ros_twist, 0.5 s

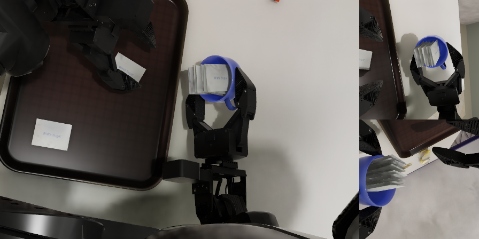R 373 -17 109, 97 22 -9, 18 -46 87, 85. L 345 114 95, -6 -74 -67, -100 9 -1, 74. Camera 88 233 875, 22 -24 -94, 23 -93 29

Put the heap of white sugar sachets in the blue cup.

right_twist: {linear: {x: 0.000, y: 0.000, z: 0.000}, angular: {x: 0.00, y: 0.00, z: 0.00}}
right_gripper: {position: 0.070}
left_twist: {linear: {x: 0.018, y: 0.072, z: -0.063}, angular: {x: -0.23, y: 0.05, z: -0.34}}
left_gripper: {position: 0.079}
